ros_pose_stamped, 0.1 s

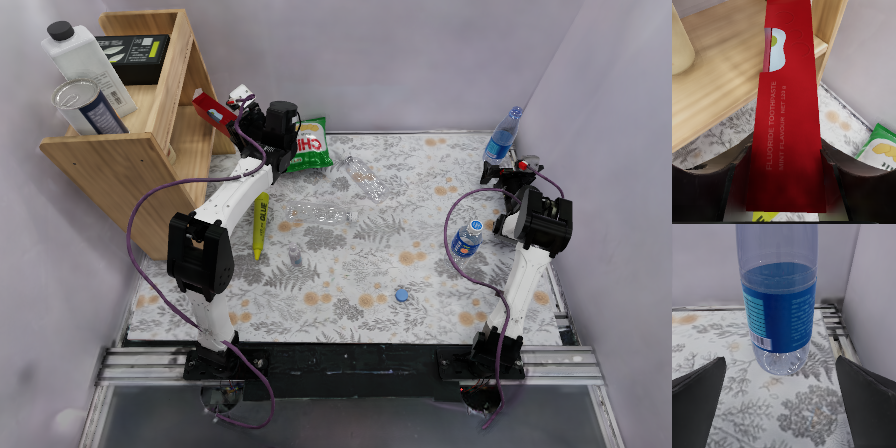R 577 -469 66, 99 -1 15, -1 -100 0, 89. L 502 280 282, 64 75 -17, 77 -64 5, 39. Camera -167 29 961, 51 1 -86, 0 -100 -1
right_pose: {position: {x: 0.5770, y: -0.4694, z: 0.0659}, orientation: {x: 0.650, y: -0.003, z: 0.760, w: 0.004}}
right_gripper: {position: 0.0892}
left_pose: {position: {x: 0.5015, y: 0.2800, z: 0.2820}, orientation: {x: -0.684, y: -0.340, z: -0.593, w: 0.255}}
left_gripper: {position: 0.0390}

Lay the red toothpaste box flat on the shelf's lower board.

right_pose: {position: {x: 0.5770, y: -0.4693, z: 0.0660}, orientation: {x: 0.650, y: -0.003, z: 0.760, w: 0.003}}
right_gripper: {position: 0.0896}
left_pose: {position: {x: 0.5116, y: 0.3392, z: 0.2572}, orientation: {x: -0.656, y: -0.393, z: -0.552, w: 0.331}}
left_gripper: {position: 0.0000}
